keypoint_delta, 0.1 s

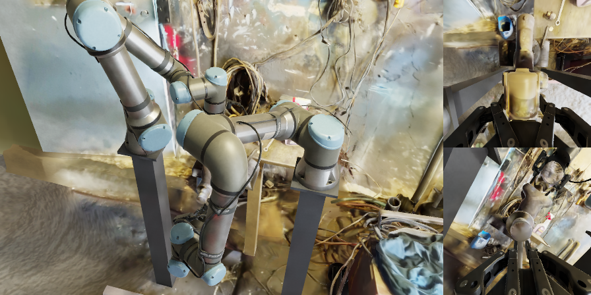R -46 1218 1068, 32 0 95, 77 -59 -26, 21. L -33 1038 1211, -3 100 1, 96 3 -29, 74. Camera 1243, 0 66 76, 100 0 0

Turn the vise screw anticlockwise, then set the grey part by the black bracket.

R507493496508502498491496504 L500500500462499512538501488
